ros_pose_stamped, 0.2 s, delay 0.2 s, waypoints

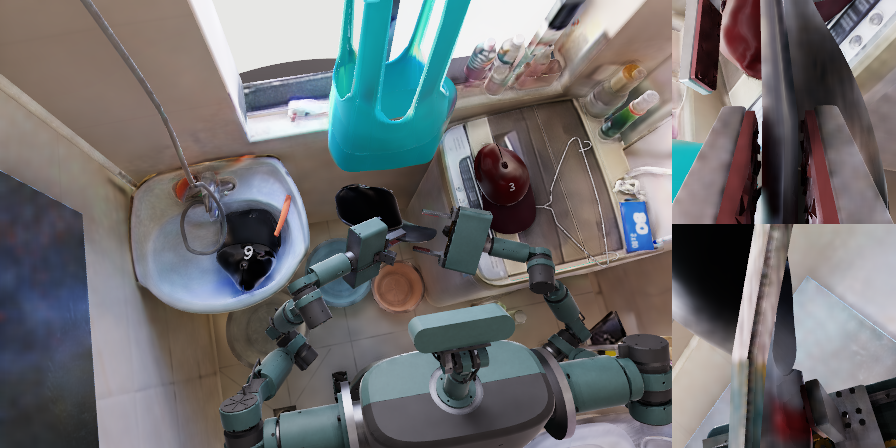R 378 -53 1024, 39 92 -3, -77 31 -55, 86. L 368 11 1057, 31 -85 -42, -57 19 -80, 9. Camera 158 193 2127, 24 -4 -97, -17 -99 0
right_pose: {position: {x: 0.3779, y: -0.0532, z: 1.0240}, orientation: {x: -0.554, y: 0.457, z: 0.200, w: 0.666}}
right_gripper: {position: 0.0860}
left_pose: {position: {x: 0.3683, y: 0.0112, z: 1.0575}, orientation: {x: 0.345, y: -0.770, z: 0.536, w: 0.036}}
left_gripper: {position: 0.0090}

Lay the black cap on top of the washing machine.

right_pose: {position: {x: 0.3781, y: -0.0536, z: 1.0249}, orientation: {x: -0.552, y: 0.457, z: 0.200, w: 0.668}}
right_gripper: {position: 0.0000}
left_pose: {position: {x: 0.3684, y: 0.0113, z: 1.0574}, orientation: {x: 0.346, y: -0.769, z: 0.536, w: 0.036}}
left_gripper: {position: 0.0000}
